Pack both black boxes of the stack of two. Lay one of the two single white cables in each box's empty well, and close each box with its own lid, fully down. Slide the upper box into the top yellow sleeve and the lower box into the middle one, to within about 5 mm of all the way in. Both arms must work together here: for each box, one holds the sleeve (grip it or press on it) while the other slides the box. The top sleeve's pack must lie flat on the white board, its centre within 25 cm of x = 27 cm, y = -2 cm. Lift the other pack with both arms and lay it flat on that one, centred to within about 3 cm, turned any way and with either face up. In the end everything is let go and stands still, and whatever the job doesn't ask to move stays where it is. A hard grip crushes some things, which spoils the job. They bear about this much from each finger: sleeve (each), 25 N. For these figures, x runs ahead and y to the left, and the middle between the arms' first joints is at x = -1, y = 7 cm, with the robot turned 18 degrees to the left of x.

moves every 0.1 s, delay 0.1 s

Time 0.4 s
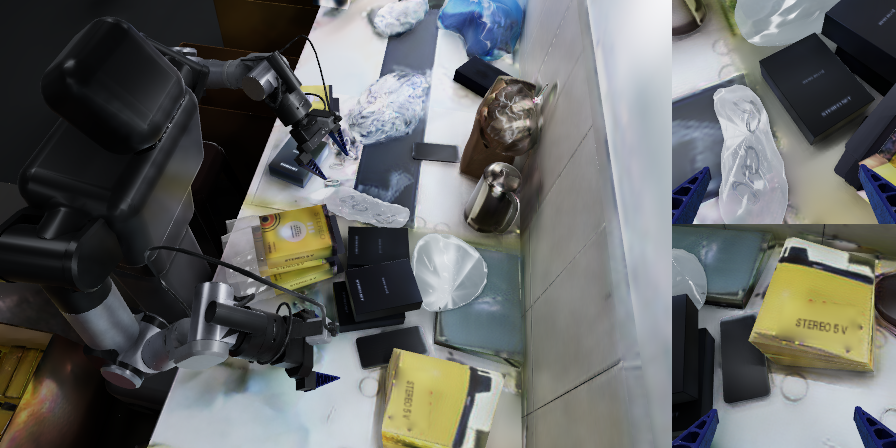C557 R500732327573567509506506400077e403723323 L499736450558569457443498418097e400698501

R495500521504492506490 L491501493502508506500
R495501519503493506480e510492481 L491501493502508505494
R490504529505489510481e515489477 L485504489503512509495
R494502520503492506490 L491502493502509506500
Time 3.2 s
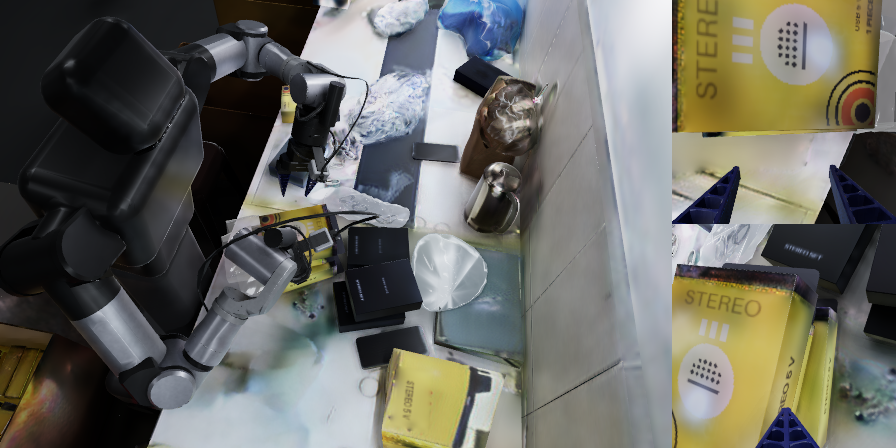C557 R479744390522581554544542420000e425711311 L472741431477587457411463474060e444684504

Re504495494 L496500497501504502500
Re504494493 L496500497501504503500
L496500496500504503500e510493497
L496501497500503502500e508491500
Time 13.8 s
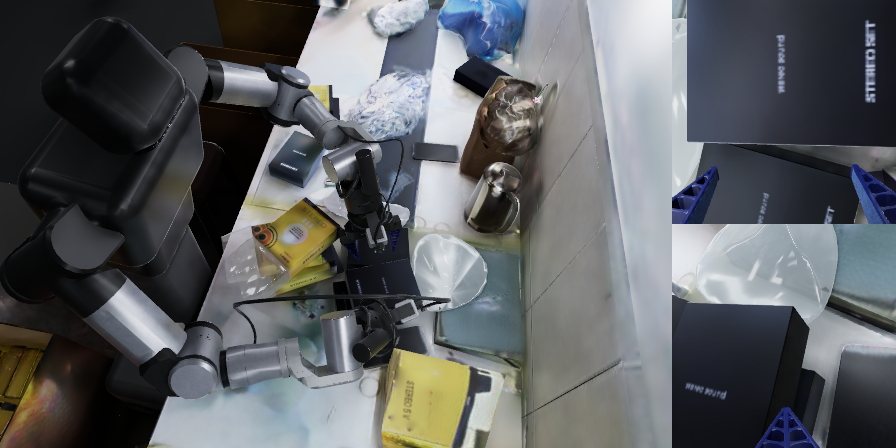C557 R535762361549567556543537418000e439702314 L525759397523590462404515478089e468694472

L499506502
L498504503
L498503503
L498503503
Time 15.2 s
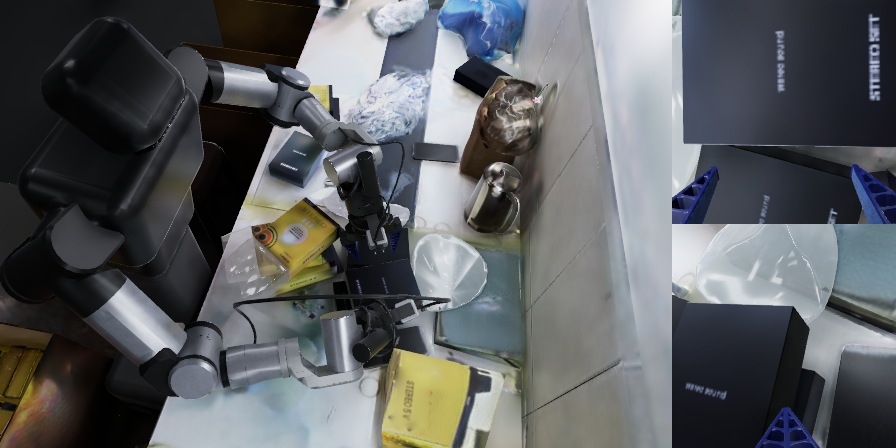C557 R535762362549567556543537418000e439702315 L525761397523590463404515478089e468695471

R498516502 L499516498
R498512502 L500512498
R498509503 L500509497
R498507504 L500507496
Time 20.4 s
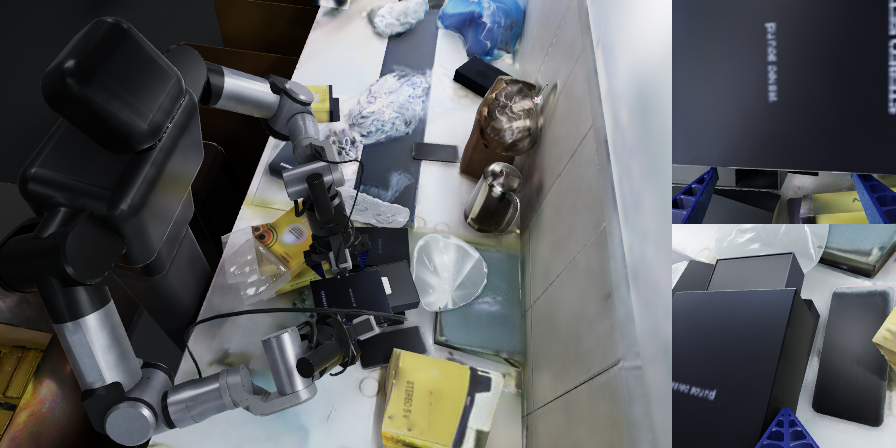C557 R512752348549567555542537417000e416706296 L503753379522591465404515478090e470698462

R471499483e470503491 L472497477
R471500483 L472499477e495511482
R471506484 L473504478
R472511485 L474509479
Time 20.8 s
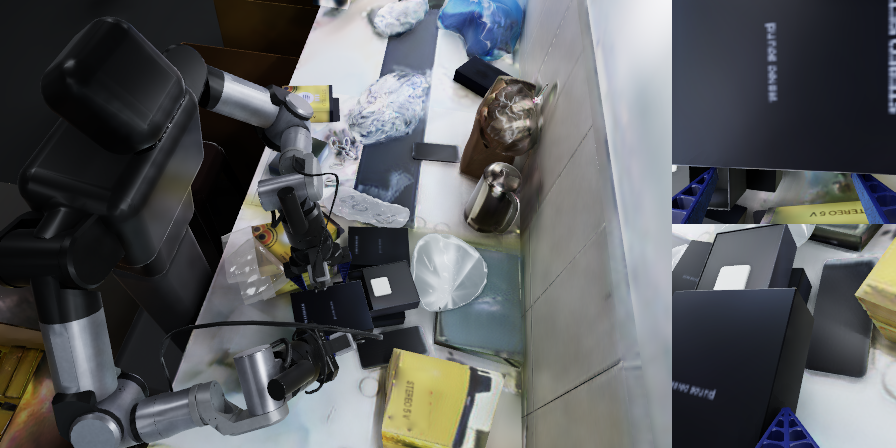C557 R499753339549567555543536417000e403706292 L491753369523591465404516478090e468702454

R475517487 L476515481
R477520488 L478519482
R479524489 L480524483
R480527490 L482525484
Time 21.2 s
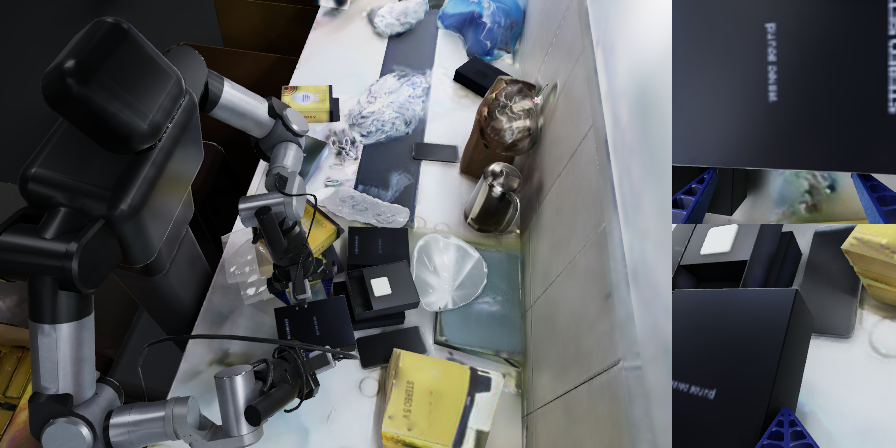C557 R490761332549568555543536417000e393706291 L482761363523591465404516478090e464706449

R481528491 L482526485
R482527491 L483526486
R488516496 L489515490
R490514497 L491513491
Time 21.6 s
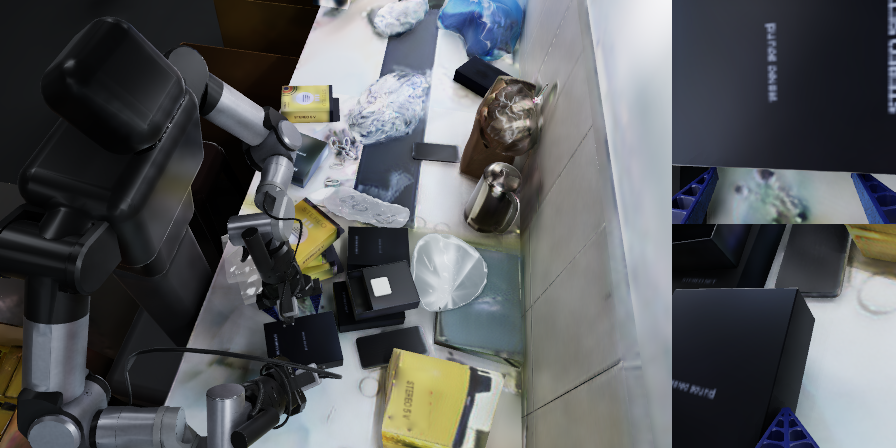C557 R484770328549568555542537417000e388707292 L475771359522591465404515479090e460710445

R490515496 L491514490
R488517496 L489515490
R492510498 L493509493
R495509500 L496508495e502498498
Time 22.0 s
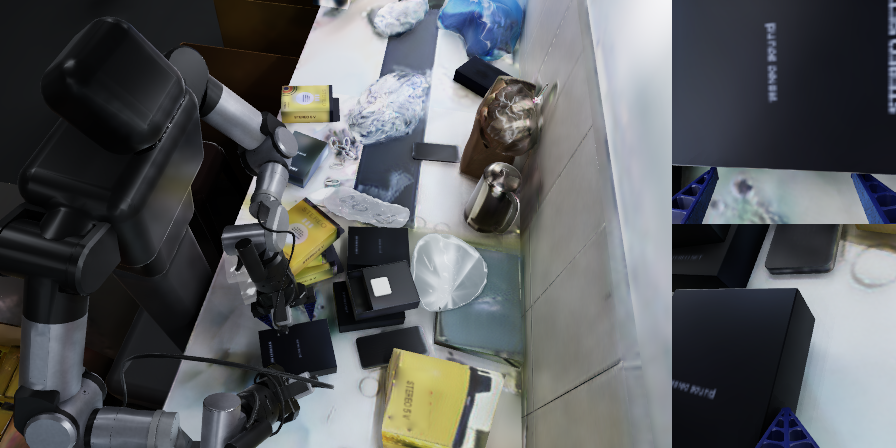C557 R481776326549568555543537417000e386708293 L472776356522591465404516478090e458712443

R496509501e499506507 L497508495e503498499
R497509502 L498507496
R497508501 L498506496
R498504501 L499502495
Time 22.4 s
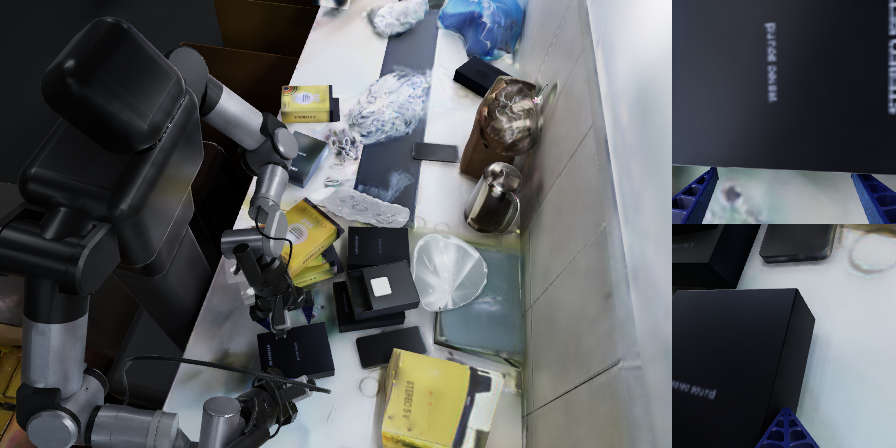C557 R480779325549568555543537417000e385710295 L471779356522591465404515478090e458712443

R499503502 L500502496
R499504503 L500503497
R499505503 L500504497e504497500
R499506503 L500504498e505496500
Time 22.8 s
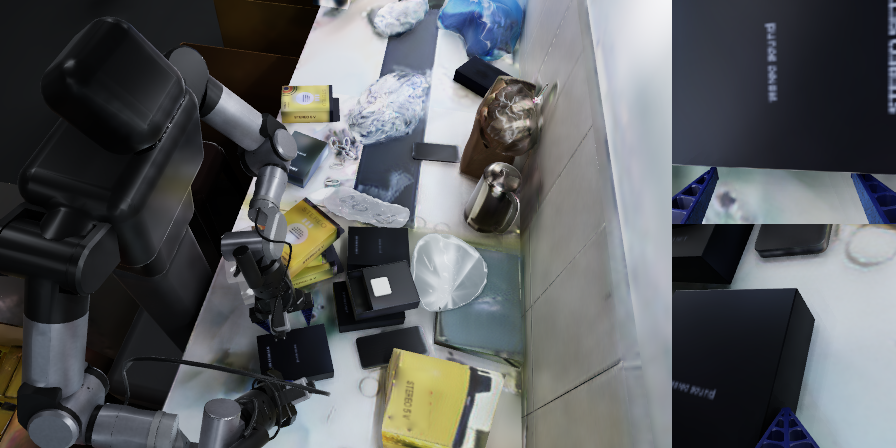C557 R479781324549568555542537417000e386710296 L471781355522591465404515478090e458712442

R500505504 L501503498
R500503504 L501502498
R500501504 L501500498
R499500504
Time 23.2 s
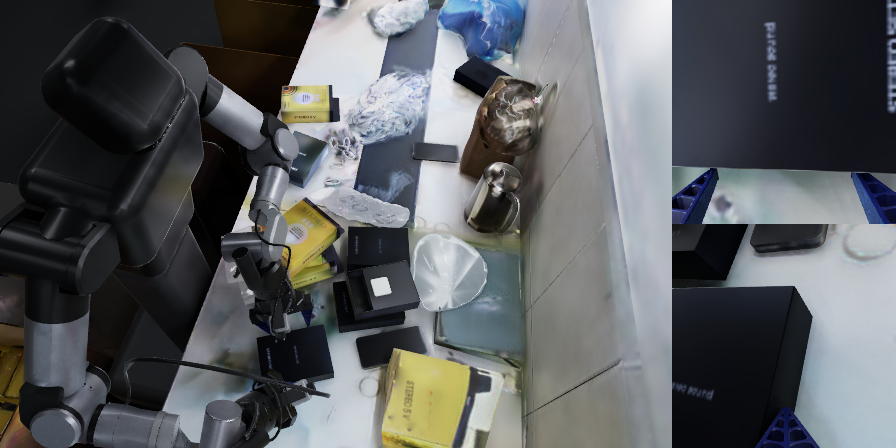C557 R480782324549568555542537417000e386710296 L471782355522591464404515478090e459711443

R499500504
R499500504
R499500504
R499500504
R499500504
R499500504
R499500504
R499500504
R499500504
R499500504
R501498497 L499498506
R502497490 L498496513
R502498490 L498483511
R503499491 L500472509
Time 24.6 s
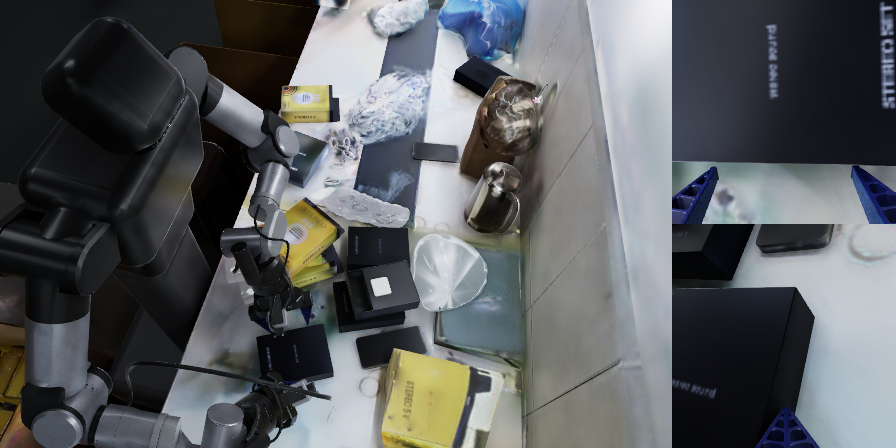C557 R479781324548567557543538418000e387710296 L470780357522590463404515479090e459711445

R502499495 L502464505
R502499495 L503477505
R502499495 L502477504
R502499495 L502471507501498501500
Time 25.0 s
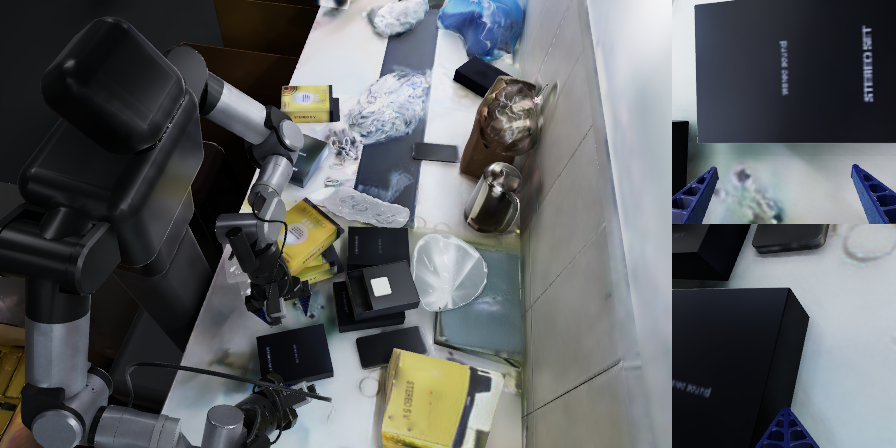C557 R480781323548567557543538418000e387710295 L470768358522590463403515479090e462708445

R501500496 L504464505
R501500498 L503477505
L503478507501498500495
L503472513502497501495e515483500
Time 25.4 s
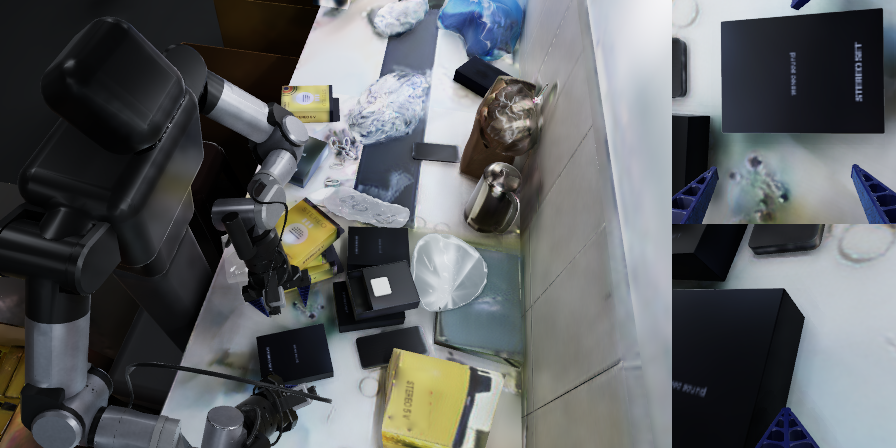C557 R480781323548567556543538418000e387710295 L470756359522590463404514477089e466705445

L505465513501496500500e519477500
L506478509
L506486518501495501495
L508488531502491503495
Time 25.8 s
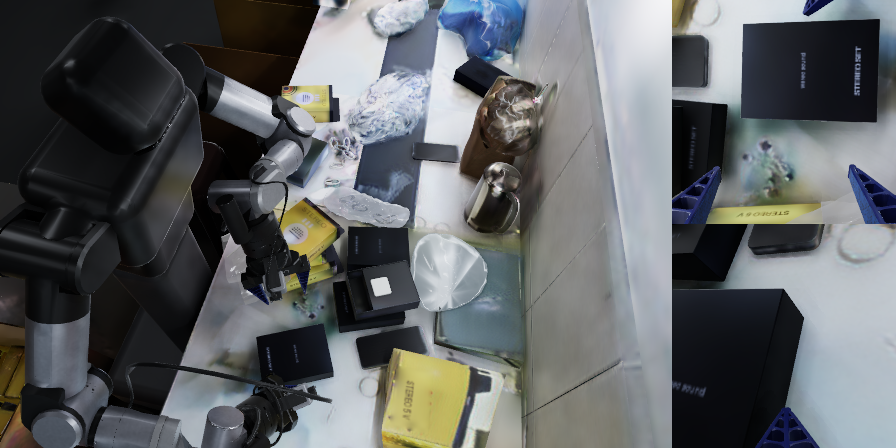C557 R480781323548567556543538418000e387710295 L471745363523590464405513473085e471698445

L510485536502489503500e514479525
L505492523502494502500e515475517
L508497524502494500493
L507502534502491503493
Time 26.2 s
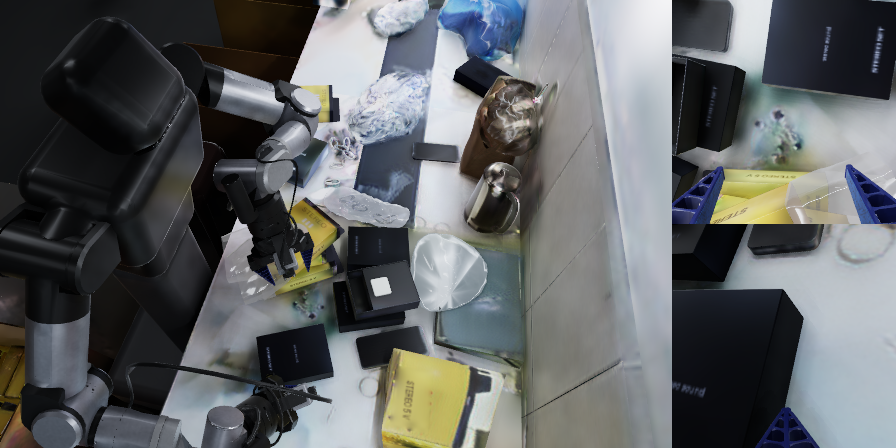C557 R480781322548567556543538418000e387710295 L474741374523592468408510461079e475692454

L509502541502488504500e502486535
L506501527502492502500e506481523
L506501527502493501493
L507502534502490503493
